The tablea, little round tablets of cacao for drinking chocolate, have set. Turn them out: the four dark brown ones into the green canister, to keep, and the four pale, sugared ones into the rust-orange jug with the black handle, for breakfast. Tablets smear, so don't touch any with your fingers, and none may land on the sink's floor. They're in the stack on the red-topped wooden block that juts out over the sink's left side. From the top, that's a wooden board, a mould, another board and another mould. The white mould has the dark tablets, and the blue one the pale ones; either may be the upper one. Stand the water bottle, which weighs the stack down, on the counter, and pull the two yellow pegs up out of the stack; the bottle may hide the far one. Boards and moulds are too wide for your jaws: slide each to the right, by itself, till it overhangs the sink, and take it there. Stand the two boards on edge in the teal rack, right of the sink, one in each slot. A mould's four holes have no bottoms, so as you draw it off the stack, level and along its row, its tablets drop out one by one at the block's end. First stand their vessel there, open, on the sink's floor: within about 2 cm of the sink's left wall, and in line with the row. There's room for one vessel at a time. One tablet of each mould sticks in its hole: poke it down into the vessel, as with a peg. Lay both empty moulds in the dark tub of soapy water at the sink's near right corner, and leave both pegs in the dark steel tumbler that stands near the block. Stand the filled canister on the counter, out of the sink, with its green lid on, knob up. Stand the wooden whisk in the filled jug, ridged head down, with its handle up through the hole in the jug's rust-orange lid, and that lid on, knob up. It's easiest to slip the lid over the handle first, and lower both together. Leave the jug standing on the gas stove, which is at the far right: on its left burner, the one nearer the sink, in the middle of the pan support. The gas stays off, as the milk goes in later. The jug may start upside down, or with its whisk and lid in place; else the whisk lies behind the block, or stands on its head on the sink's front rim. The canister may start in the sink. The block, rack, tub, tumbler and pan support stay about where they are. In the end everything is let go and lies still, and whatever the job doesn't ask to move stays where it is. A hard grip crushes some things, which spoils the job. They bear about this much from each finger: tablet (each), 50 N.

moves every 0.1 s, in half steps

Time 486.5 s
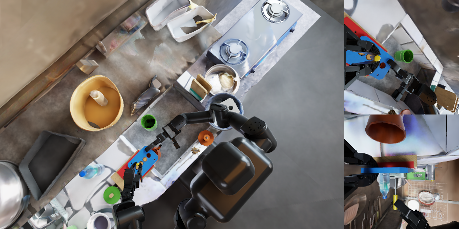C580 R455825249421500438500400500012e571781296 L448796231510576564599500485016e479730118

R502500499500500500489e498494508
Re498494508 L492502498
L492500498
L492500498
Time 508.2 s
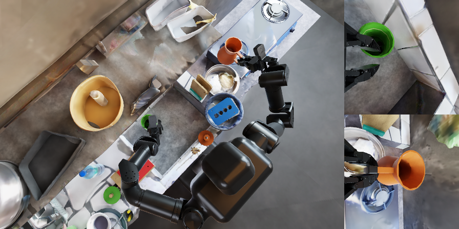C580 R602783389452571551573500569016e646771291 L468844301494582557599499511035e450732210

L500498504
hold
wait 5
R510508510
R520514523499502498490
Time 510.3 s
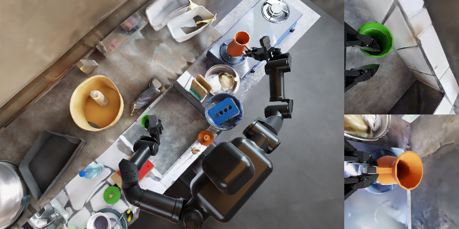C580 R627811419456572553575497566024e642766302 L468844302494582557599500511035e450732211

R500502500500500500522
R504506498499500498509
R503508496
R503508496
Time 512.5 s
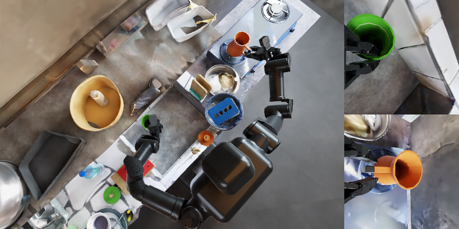C580 R627811419457573553575496566039e643766302 L467854305494582557599500511010e453739215

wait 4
R508488489 L500482500
R516474480 L498462501
R526444461501498502500 L493422499
R532424442 L489394497
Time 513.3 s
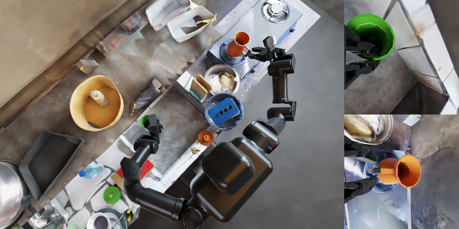C580 R630804412456573552575497567039e646766298 L467845303494583556599500511010e451733211

R485420431502484504500 L476376481
R433428427503470505500 L468372467
R405438427503466505500 L457374455
R400442430503466505500 L459374454
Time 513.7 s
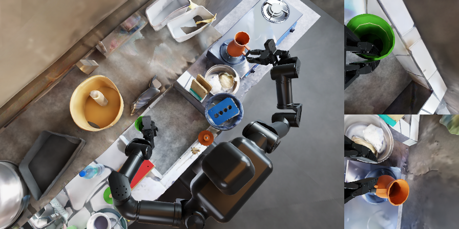C580 R617790398444571543560498580039e651765291 L460821295494583556599500511010e445717196

R396446427503464505500 L456374453
R400448425503462505500 L455376452
R404456416502458504500 L438396441503496501491
R409462409501456502500 L425416429503492501491
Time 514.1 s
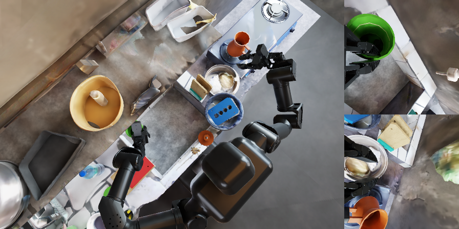C580 R597780382432568526535499594039e653764288 L449799283493582557599500512010e445706176

R415472396500452500500 L408456416501488502491
R421480388502448499500 L403482414503486501491
R429492384501446497500 L398498410500484500491
R435500378500446496500 L395498409500484500491
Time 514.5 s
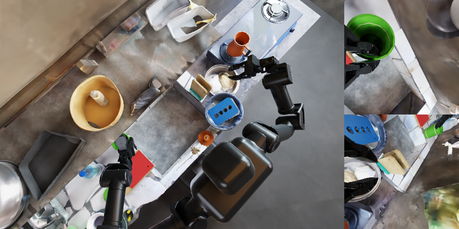C580 R581777359428569500498498600039e656762286 L430796265488582556598500521010e448708157

R441506375502444495500e527468487 L403500419502486499491
R442506374502444495500e529460495 L414506426502486499491
R450510375502444492500 L447524454500492500491
R448512371501442493500 L472536479
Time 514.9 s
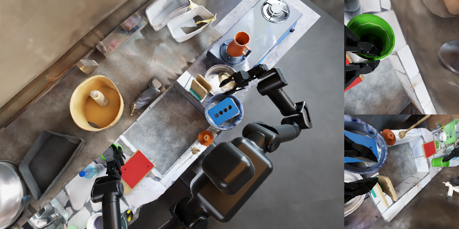C580 R569778334436572473459498591039e660756286 L416799253484582555596501528010e451713148

R449520370501442493500 L494542494
R454526370503442494500e514452533 L498542496
R461540371505442493508e513444541 L502524499500498500527
R471550372507442492508 L501510497500498500527
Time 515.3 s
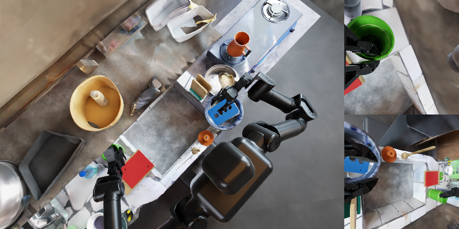C580 R560784308455577454426498568043e661748294 L415805252483582555596501528020e451714149

R477560376507444492512 L500502500500500500522
R481566378507446492508 L502502499499500498509
R486574380507448492511
R488576383508448493508
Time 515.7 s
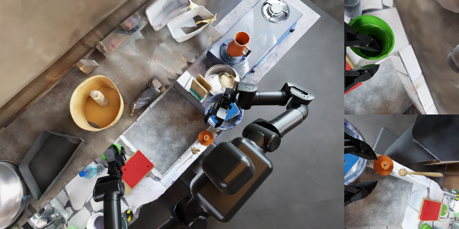C580 R555799284477582447407498536055e653736310 L415804252483582555596500528035e451714149

R498588412504464495507
R512600448503480494500
R516590471501492493500e369424574
R516562475497494495500e432500530
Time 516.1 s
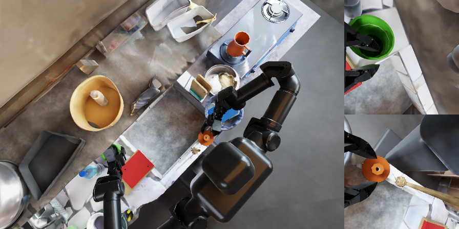C580 R555815274486583446403499524060e628712333 L415805252484582555596500528035e451714149

R506528490
R501508497
hold
hold
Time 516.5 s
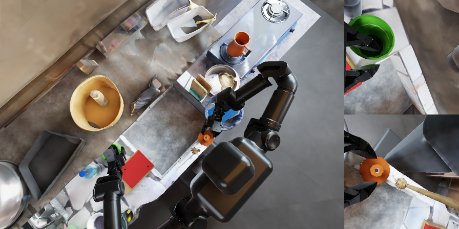C580 R556818273487583446403500523060e625713334 L416805252484582555596500528035e451714149

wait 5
R501514497
R499528494
R500544488
R499550482
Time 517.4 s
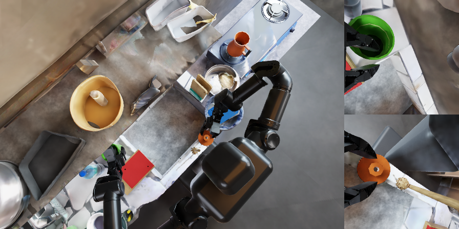C580 R555824272486583446403499524060e619714336 L416805252484582555596500528035e451714149

R501546481
R500538484
R501522493501500497460
R503508496501500497460
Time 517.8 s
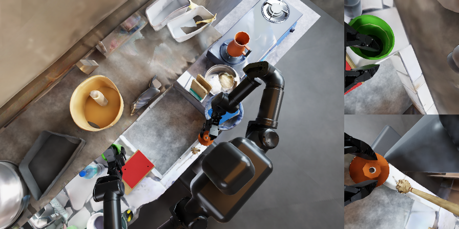C580 R555830269487583446403500524047e612718338 L416805252484582555596500528035e451714149

R500500500500500500460
R500500500500500500460
R500500500500500500460
R500500500500500500460
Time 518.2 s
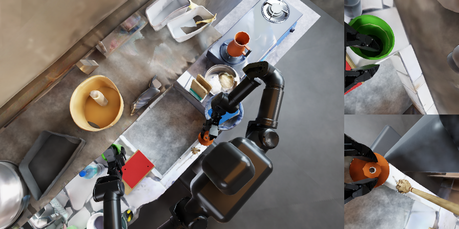C580 R555830269487583446403500523042e613717338 L416805252484582555596500528035e451714149

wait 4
R500484500 L501482497
R501468502 L503466494
R496432502 L503428485
R495406503 L502404471
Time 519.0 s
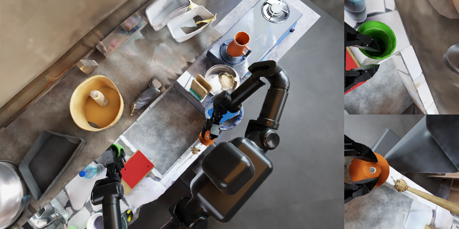C580 R555821270488583445403501523042e619714336 L417797248484583553596500528035e454716143

R484384504 L496434431508496502500
R479376507e582486466 L495480395510492506500
R467374511502496504490e555486475 L500514372508488502507
R457374512501492506490 L500506379510490501507
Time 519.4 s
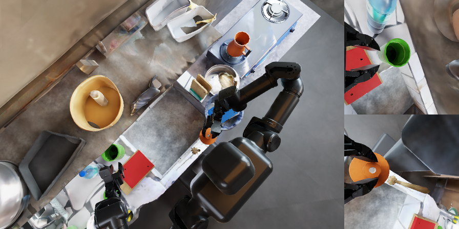C580 R552796271489582444402502522042e631709331 L416793226480580556594500533039e471733126

R452376517503492505490 L496510377510488501509
R453378519505494504490 L496518372506488503505
R458390519505492504490 L490532373504490503505
R460400519505494504490 L482544375503492501500
